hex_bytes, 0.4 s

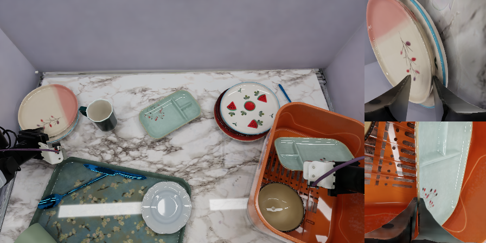R 391 637 170, -32 86 40, 4 -40 91, 3. L -471 738 325, 29 61 74, 2 77 -64, 32. Camera 772, 0 89 45, 100 0 0

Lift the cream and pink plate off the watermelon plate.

7FD7FA8038077EE7FDFFF80480180180280E7FFA56
